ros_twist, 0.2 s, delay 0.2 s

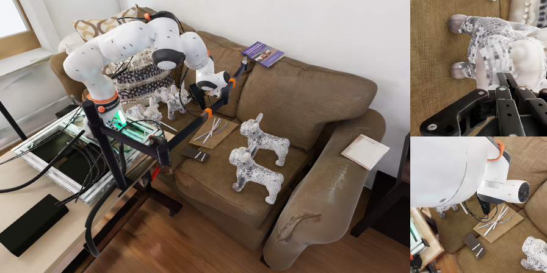R 477 -126 213, 0 75 -66, 15 65 74, 5. Camera -531 -898 1138, 59 38 -71, 55 -84 0

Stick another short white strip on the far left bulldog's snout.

twist: {linear: {x: -0.001, y: 0.014, z: -0.011}, angular: {x: 0.00, y: 0.00, z: 0.00}}
gripper: {position: 0.000}
